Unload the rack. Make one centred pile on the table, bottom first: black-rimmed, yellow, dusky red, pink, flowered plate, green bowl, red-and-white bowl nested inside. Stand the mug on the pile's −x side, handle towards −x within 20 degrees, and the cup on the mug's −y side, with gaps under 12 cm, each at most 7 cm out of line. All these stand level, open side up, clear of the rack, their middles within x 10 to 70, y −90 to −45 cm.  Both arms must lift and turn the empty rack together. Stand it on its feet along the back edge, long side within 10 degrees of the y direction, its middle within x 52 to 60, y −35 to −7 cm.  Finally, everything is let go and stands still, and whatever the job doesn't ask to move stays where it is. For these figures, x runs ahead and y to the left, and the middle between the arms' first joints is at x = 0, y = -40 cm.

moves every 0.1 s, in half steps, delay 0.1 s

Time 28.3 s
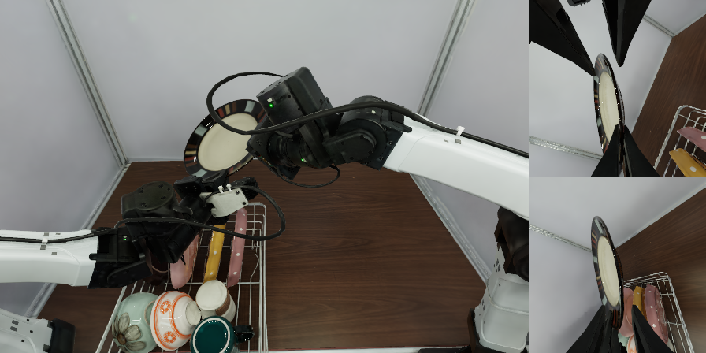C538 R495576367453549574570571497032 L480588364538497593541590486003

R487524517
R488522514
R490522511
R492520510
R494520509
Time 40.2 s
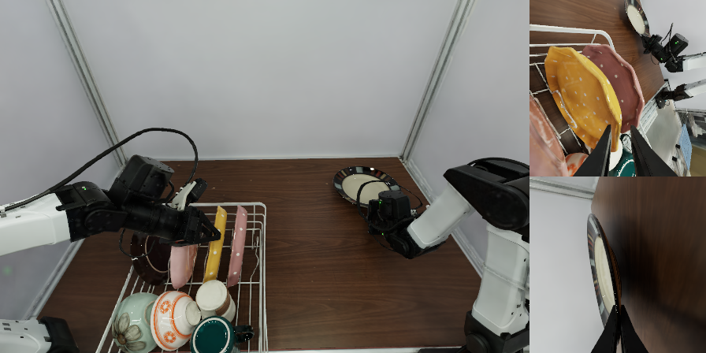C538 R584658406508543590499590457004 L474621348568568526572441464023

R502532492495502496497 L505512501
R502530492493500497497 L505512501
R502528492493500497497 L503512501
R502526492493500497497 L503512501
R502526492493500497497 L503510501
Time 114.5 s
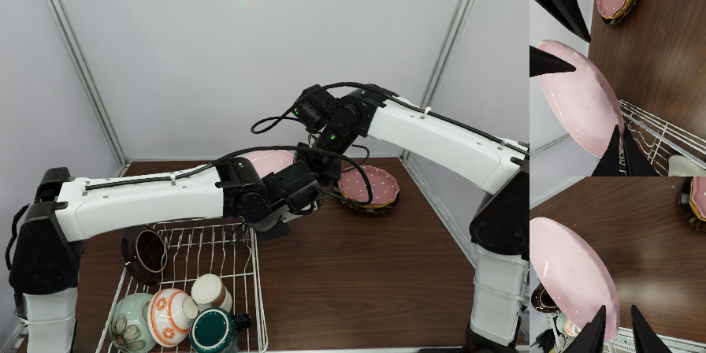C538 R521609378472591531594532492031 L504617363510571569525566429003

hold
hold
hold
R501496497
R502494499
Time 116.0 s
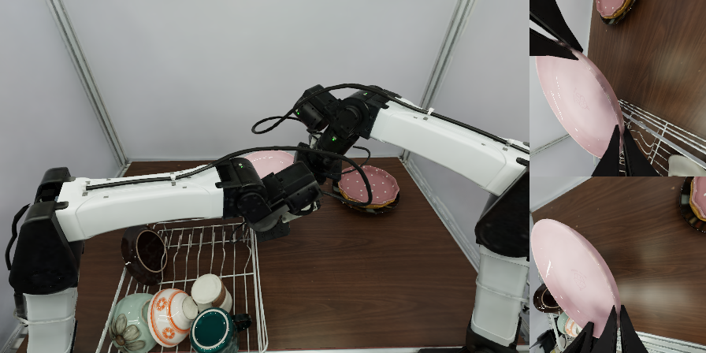C538 R521608378471590532594533492004 L504617363510572569525566429003

L501496502502500499526
L502496499502500499522
R497494502
R497492502 L497498499
R497494502 L495498499
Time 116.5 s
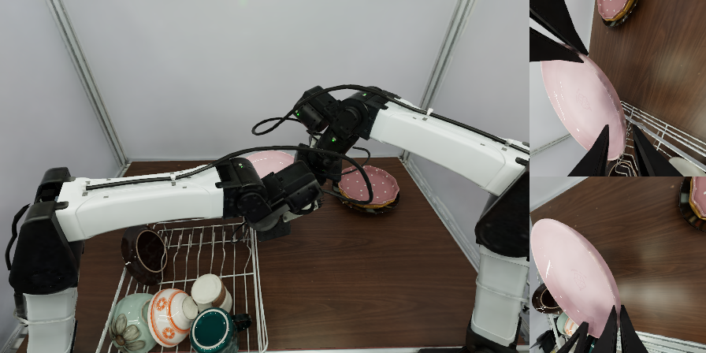C538 R521609378472590532594533491004 L504617363511571569526565429028

R497494502 L496498498
R497494502 L497500499
R498494501 L497500499
R504500507500502500497 L497496495
R513506513500506500497 L497492490
R530518531497514499497 L494482483498500501500
R550532547496522500497 L492474475
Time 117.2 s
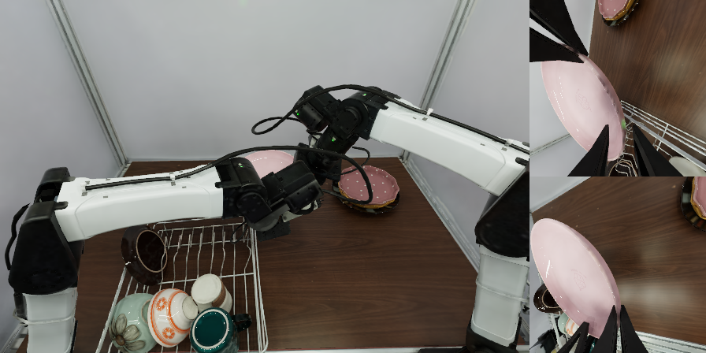C538 R521609378471590532594534491004 L504616363510571570525566429028

R548530544495520499497 L495472477
R557532547496522500497 L492468484494498494494
R554526547495520503497 L487468489490496492493
R563536550493524504497 L481470493486496492495
R556526541495520503497 L486478492486498492500
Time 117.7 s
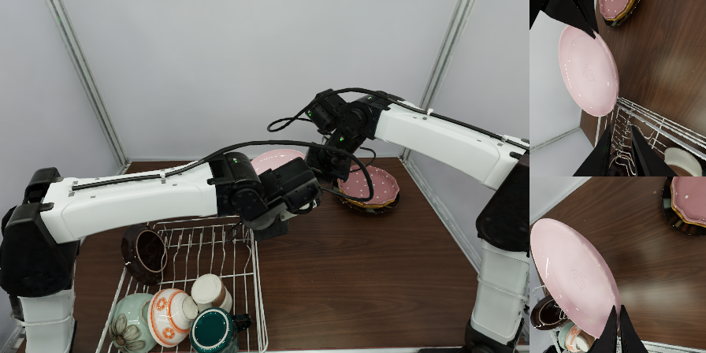C538 R532615387475591533591533476004 L502612360511572569527564429022

R557526540496520505497 L482482497482496490500
R557524536495518508497 L474486504476494487500
R567528541494520509497 L467486508472492484500
R560520536495518508497 L475488506475494485500
R564520536496518509497 L472486503473496483500
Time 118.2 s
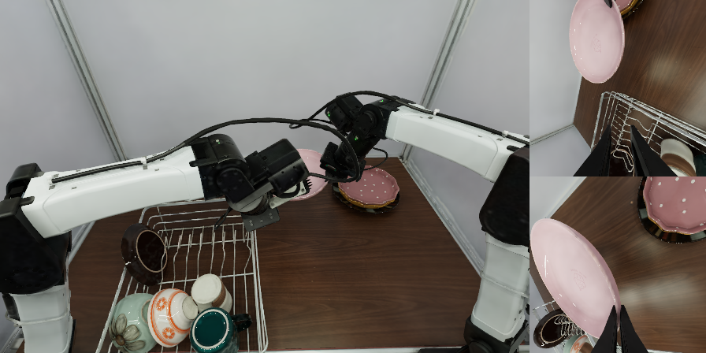C538 R544620396477592533586535462004 L496608362511577563536556425022

R561524531496516509497 L469486500470496481500
R571528532493518511497 L463488504467494480500
R561520526496516509497 L469492503471496483500
R563520527496516509497 L465492500469496484500
R562524521497514511497 L465492496468496482500
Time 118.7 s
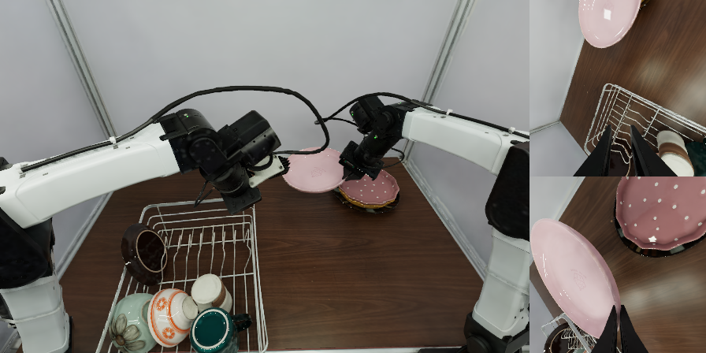C538 R557625402477591534579538451004 L488605366515583554546543422022

R573526524496518512497 L456492497465494481500
R564522520497514511497 L465492496471496483500
R565520519499516510497 L461490493471496483500
R563522515500514512497 L458492488468496482500
R572526515498518513497 L449494489465494481500
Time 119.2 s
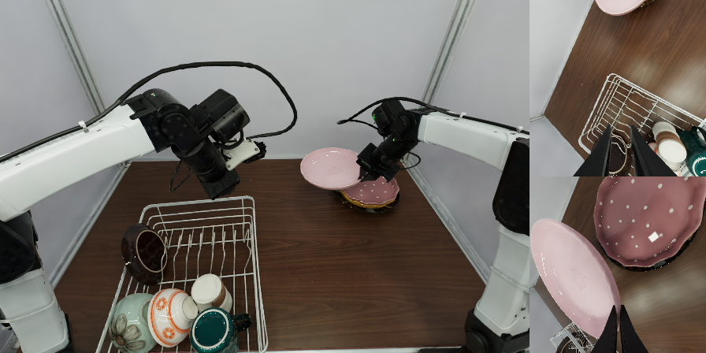C538 R570630406476591535570541442004 L479602368519588544554528421022

R562518514497514511497 L459498490469496484500
R565520514500516512497 L456498485469496484500
R563524511501516513497 L457502479468496482500
R572534507501518513497 L447502478464494480500
R560526506500516512497 L458506481469496484500
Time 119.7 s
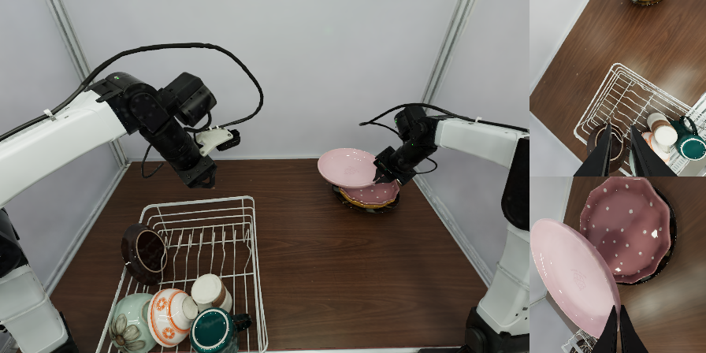C538 R584635408475589537559544433004 L466599369524590535564513424022

R555520509503516510497 L452508475467496480500
R547518509506514510497 L449512470463496478500
R545522505503514510497 L448516468463498478500
R543520505502514508497 L437510470464494475500
R533516508504512507497 L439510462462496472500
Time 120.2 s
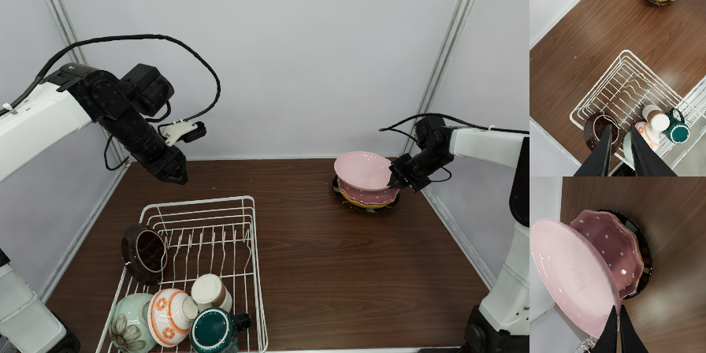C538 R596639409477588541550547427004 L451597369529592527574496433022

R518512506503508505497 L455512462464498472500
R508512502502504503497 L454516460464496468500
R503506501 L453518458464494464500
R502506499 L472516461469500468500
R502506496 L466516464471494464500
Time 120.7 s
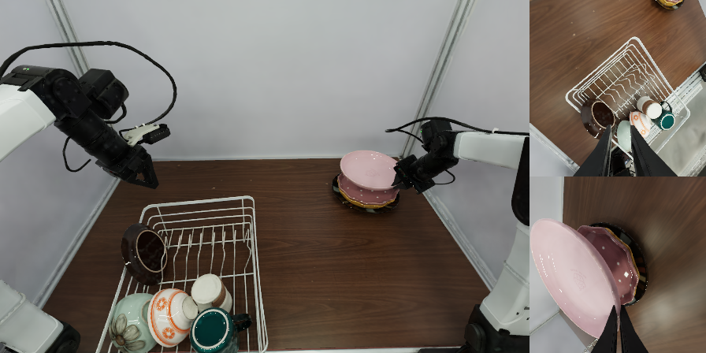C538 R597640411477587544547549427004 L435599365538591518581476447022

R501506495 L470518462472494458500
R501504495 L461528458470488450500
R502502496 L457530463472482447500
L468534466477482444500
L477536470481484441500
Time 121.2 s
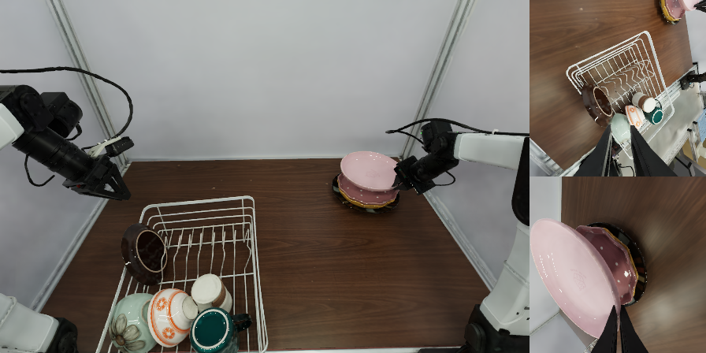C538 R598641410477587544546549426004 L423605360552584514582455466022

L481542476484482439500
L482546483490480438500
L488552484494478440500
L494548490502480445500
L501536497508482451500
